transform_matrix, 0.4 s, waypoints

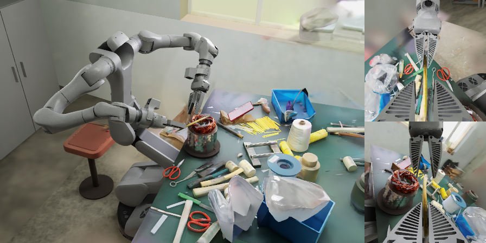R 421 -182 268, 65 61 -46, 75 -42 50, 12. L 445 -94 306, 2 -74 -68, -79 40 -46, 43. Camera 899 -1457 1226, -29 77 -56, 94 35 0
right matrix: -0.110 0.752 0.649 0.421 0.674 -0.424 0.605 -0.182 0.731 0.504 -0.460 0.268; gripper: 0.012
left matrix: -0.613 -0.790 0.019 0.445 -0.543 0.404 -0.736 -0.094 0.573 -0.462 -0.677 0.306; gripper: 0.043

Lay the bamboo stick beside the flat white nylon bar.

right gripper: 0.000
left matrix: -0.561 -0.828 -0.022 0.450 -0.525 0.376 -0.764 -0.074 0.640 -0.417 -0.645 0.317; gripper: 0.044
